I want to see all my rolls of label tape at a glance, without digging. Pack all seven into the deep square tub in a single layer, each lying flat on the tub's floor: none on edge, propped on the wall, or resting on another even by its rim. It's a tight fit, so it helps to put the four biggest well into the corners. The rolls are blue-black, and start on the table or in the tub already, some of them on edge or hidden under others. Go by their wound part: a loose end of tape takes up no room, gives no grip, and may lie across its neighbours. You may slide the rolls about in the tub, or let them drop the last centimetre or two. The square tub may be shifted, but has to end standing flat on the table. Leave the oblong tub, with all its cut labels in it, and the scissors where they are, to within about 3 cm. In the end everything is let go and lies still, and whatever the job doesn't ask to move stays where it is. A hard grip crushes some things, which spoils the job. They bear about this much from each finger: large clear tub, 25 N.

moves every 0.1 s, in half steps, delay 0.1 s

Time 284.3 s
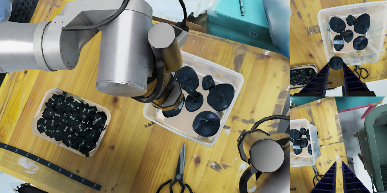C572 R520684266502596528585513448015e563604202 L471689293502600503584499446033e407614294

L528504489502492501500e531490499
L530504486500494500500e531486501
L523504492500494500500
L517504494
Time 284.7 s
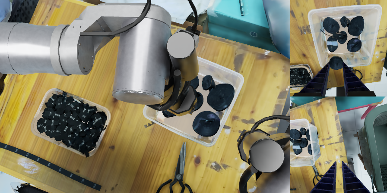C572 R520684266502596528585513448015e563604202 L477689291502600503587500450033e413613293

L515502492500496500500
L511502495
L511502495500498500500
L512502497500496500500
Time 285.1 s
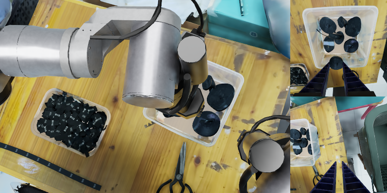C572 R520684266502596528585513448015e563604202 L480690289502600503588500453033e416613292

L512502497e513486503
L510502498e512484505
hold
hold
